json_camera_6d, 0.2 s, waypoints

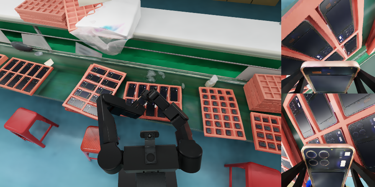R 40 40 1368, -37 21 91, 72 68 13, 76. L -24 111 1349, -11 -7 99, -71 -69 -13, 76. Camera 1312, -2 -54 -84
{"right": {"position": [0.040, 0.040, 1.368], "rotation": [0.591, -0.700, 0.402, 0.718, 0.683, 0.133], "gripper": 0.076}, "left": {"position": [-0.024, 0.111, 1.349], "rotation": [-0.692, 0.721, -0.029, -0.713, -0.689, -0.128], "gripper": 0.076}}

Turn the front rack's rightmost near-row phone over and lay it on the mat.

{"right": {"position": [0.040, 0.039, 1.368], "rotation": [0.589, -0.701, 0.402, 0.718, 0.683, 0.138], "gripper": 0.098}, "left": {"position": [-0.024, 0.112, 1.349], "rotation": [-0.692, 0.721, -0.031, -0.713, -0.690, -0.128], "gripper": 0.036}}
